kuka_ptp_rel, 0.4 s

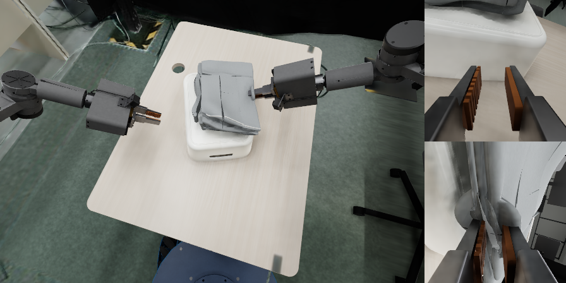R joints 18 66 -51 -31 -52 -1, 634 -107 139, 12 88 -46, -1 46 89, 9. L joints -11 59 -46 29 -68 -89, 575 161 113, -4 -88 -47, -98 -7 20, 17. Base. Head 0 67. Camera 301 0 595, 39 1 -92, 0 -100 -1

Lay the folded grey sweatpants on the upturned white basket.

R: PTP_REL {A1 -2.82, A2 2.86, A3 7.12, A4 3.41, A5 -2.89, A6 -5.95}
R: GRIP(0.0)
L: GRIP(17.4)
SET_base({forward 0.0, left 0.0, turn_left -0.08})
